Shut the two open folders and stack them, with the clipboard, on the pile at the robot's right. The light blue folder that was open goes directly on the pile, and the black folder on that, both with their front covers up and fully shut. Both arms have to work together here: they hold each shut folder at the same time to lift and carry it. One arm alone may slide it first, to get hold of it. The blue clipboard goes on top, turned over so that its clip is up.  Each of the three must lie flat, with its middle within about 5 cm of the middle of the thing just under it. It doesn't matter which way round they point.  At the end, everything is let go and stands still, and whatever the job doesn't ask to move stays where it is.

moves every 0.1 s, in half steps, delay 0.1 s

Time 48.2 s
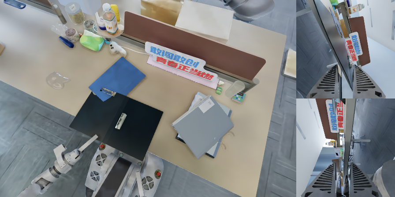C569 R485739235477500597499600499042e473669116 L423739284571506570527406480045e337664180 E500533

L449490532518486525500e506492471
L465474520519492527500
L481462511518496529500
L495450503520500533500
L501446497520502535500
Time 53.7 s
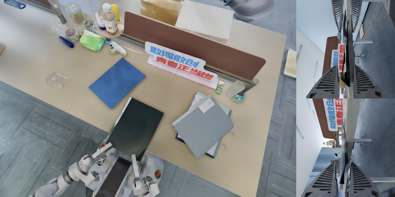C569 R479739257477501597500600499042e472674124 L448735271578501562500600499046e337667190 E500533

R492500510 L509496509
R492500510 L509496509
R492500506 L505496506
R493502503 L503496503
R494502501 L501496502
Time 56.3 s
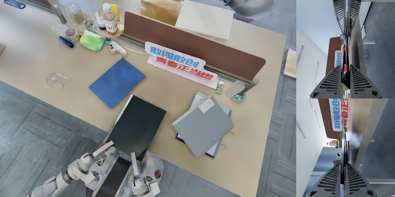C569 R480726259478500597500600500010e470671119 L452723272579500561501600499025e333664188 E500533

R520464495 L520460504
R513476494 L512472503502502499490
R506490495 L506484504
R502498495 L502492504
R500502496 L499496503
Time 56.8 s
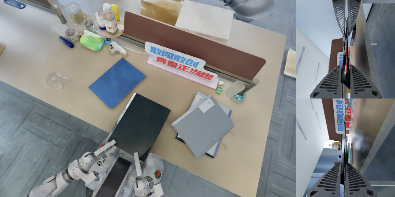C569 R483719259479500598501600501010e470669116 L456717272580499560501600500024e332662187 E500533

R500502496 L499496503
R500502496 L499496503
L499496503
L499496503
L499496503
R510498498500502500490 L509494505
R519496498 L519492507502502499490
R539492498500506500490 L539488508502504499490
R552490498500508500490 L555484510502508499490
R561488498501510502490 L566480514503508501490
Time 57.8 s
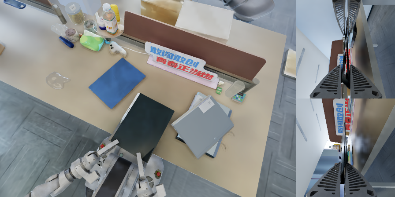C569 R488718259481499598500600501010e470669116 L461715273582499558501600500024e333664189 E500533

R565486498501512502490 L570478514503510501490
R565488498501512502490 L572478513501510502490
R565488498501510502490 L572480513501510502490
R566490500499510503490 L572480513503510501490
R567492502501510502490 L573480515503508501490
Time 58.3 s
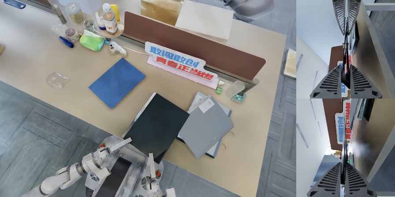C569 R504715258491499600498600501010e472670116 L478712275587501550499600500024e339669196 E500533

R566494500502510504490 L573484515503508503490
R566498500502510504490 L573486515503510503490
R567500502502510504490 L573488515503510503490
R567502502502510504490 L573488515504510505490
R567504502503512505490 L575490514504510505490
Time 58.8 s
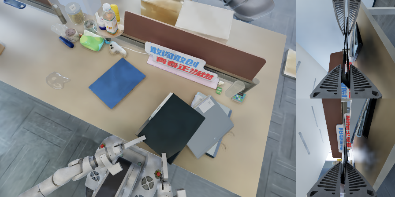C569 R520714258499497600495600503010e475672119 L496710277591503542496600502024e348675205 E500533

R567506502503512505490e508516527 L575492514504510505490
R567508502503510505490 L575494514504510505490
R567510502503510507490 L575496514504510505490
R567512502503512507490 L577496513505510506490
R567512502503512507490 L576496511505510506490
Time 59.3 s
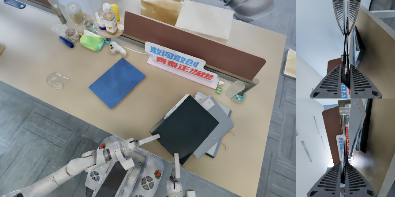C569 R536716258508495600490599506010e479675124 L514710279594508534490599505024e359680216 E500533

R567514502505512506490 L576496511507510506490
R565514503505510506490 L573498510507510506490
R543508502503506503490 L548496509503506503490
R537508503503506503490 L541496508503504503490
R538512500503506505490 L543500507503506503490
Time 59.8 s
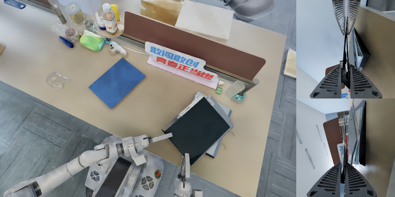C569 R549719258516492598485598510010e483678130 L529711280596512527485599509024e371681226 E500533

R538512500503506505490 L543500507503506503490
R527506501 L531496505
R521510502501504502490 L524500504503502501490
R519512502 L520504504
R516514501501504502490 L518504505503502501490
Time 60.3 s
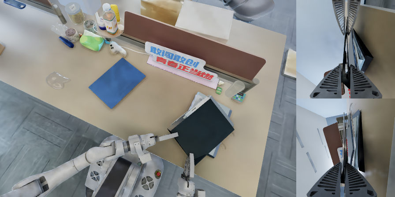C569 R555721258520491598483598512010e486679134 L536712281596513524483598511024e376680230 E500533

R514510502 L515502504
R513510500 L513502505
R512508501 L511500504
R507508501 L506500504502500499490
R505510502 L503504503
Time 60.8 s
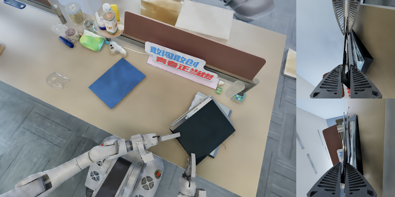C569 R557724258521491597482597513010e487680136 L539714281596514523483598512024e380680232 E500533

R504514500500502500490 L503506503
R504510500 L504502505
R503508501 L503500503
R503506501 L502498504
R503506501 L502500504
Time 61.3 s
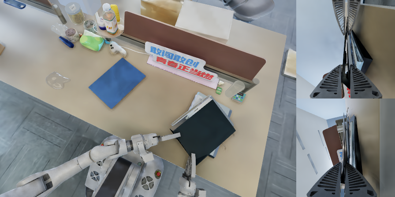C569 R558725258522490597482597514010e488680137 L540715281596514523483598513024e380680233 E500533

R501506502 L502500504
R501506502 L502498504
R501506502 L500498504
R501506502
R501506502500500500515 L499498503500500500516
R501506502500500500515 L499498503500500500516
R501504502499500498514 L501498502500500500515
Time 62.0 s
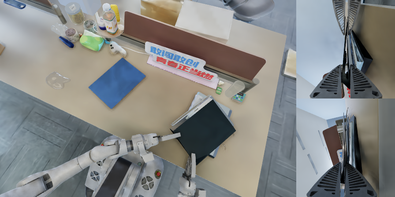C569 R558725258522490597482597514011e488680138 L540715281596514523483598513025e380680233 E500533

R500496504 L501502497
R501496502 L501504497
L500504496
L500504496
R498504501495500503500 L498506496
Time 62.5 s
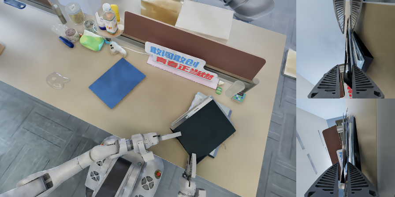C569 R558725258522491597482597513024e488680138 L540715282596513523483598513038e380680233 E500533

R498508501490500502500 L498510496
R499510487485502505500 L487512495
R496514478480502505500 L476512496
R491508458486502504500 L455506492
R489502443491502504500 L440500490498500501500
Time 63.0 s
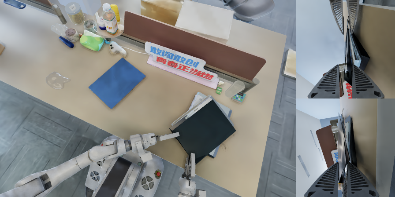C569 R557727257521502598480598502024e484678132 L536716282596513523483598513038e377680232 E500533

R491496438493502503500 L431502494496496502500
R491488438493502503500 L427504499495492503500
R497480440491504504500 L425508504491490504500
R498474444489504505500 L426508512491488504500
R499472445488504503500 L425508515490486502500
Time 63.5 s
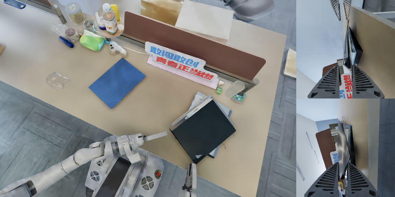C569 R556724244524509597478597496024e479673121 L520715283595515528482598508038e364679225 E500533

R501472445486504504500 L425508515490486502500
R503472444486506504500 L426510512488486503500
R503472444488506503500 L427508514488486503500
R503474448489504505500 L427508514490488502500
R503476450489504505500 L425508515491488504500
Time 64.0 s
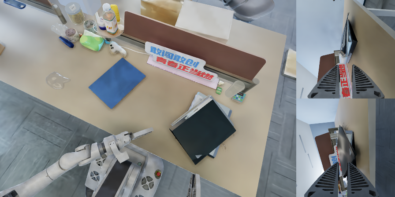C569 R557716232526520594475596487024e472665110 L502715288591519538481598497038e352677216 E500533

R502484462490504502500 L428510516491486504500
R502490471495502503500 L429510517491486504500
R501494484 L432516525494488505500
R498498492 L435520530496488506500
R497498497 L436520534496488506500
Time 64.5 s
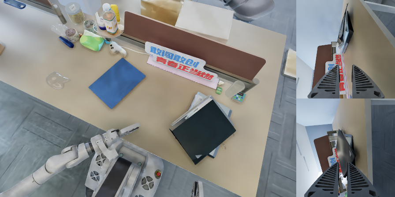C569 R558713226528525593473595482024e470660105 L486716294586523546480597489038e343673209 E500533

L436520534494488505500
L437520536494488507500
L439522535496488506500
L439520535496488506500
L437520536496488506500
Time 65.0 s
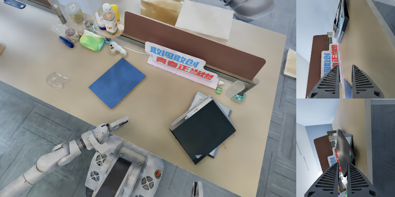C569 R557713225528525593473595482024e470659104 L470720304579529555477596483038e338670207 E500533

L435522536496488506500
L435520536496488506500
L435524536494488507500
L435524536494488507500
L438522533496490506500
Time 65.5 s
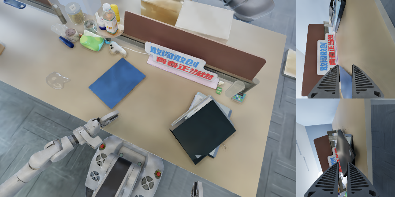C569 R557713225528525593473595482024e470659104 L456723313572533561476594478038e335667205 E500533

L445522530496490506500
L457518522497492503500
L465514519497494503500
L468514517497494503500
L473514513497494503500
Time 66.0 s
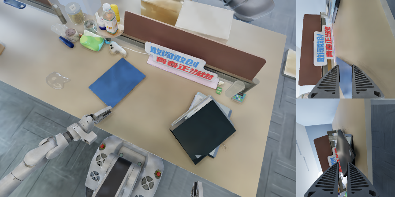C569 R557713225528525593473595482024e470659104 L444726320566536566475593474038e333665205 E500533

L476512511
L478510510
L483508506499498503500
L490506502
L490506502499498503500
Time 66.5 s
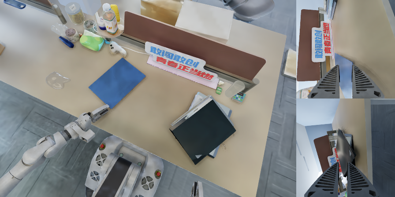C569 R557713225528525593473595482024e470659104 L439727323564538567475593472038e332665205 E500533

L487506506
L485506507
L489506505498498501500
L494506501
L496506500
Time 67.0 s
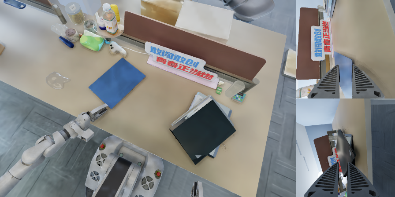C569 R557713225528525593473595482024e470659104 L437728324563538568474592471038e332664205 E500533

L496504500
L496504500
L497504499
L497504499
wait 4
L500506500501500502492
L500510500500500500492
